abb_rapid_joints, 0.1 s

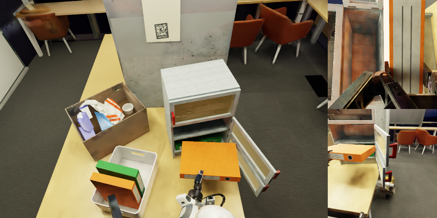R joints 31 6 0 -152 -130 113 69, 543 126 246, 95 -27 -14, -16 -2 -99, 45. Camera 5 207 1389, 66 10 -74, 7 -99 -7
MoveAbsJ [30.5,6.5,-0.3,-151.7,-129.5,112.8,68.9], vmax, fine, tool0;
g_MoveTo 45.4;

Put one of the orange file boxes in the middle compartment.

MoveAbsJ [27.8,7.2,-3.4,-154.1,-144.1,105.5,78.7], vmax, fine, tool0;
g_MoveTo 5.0;
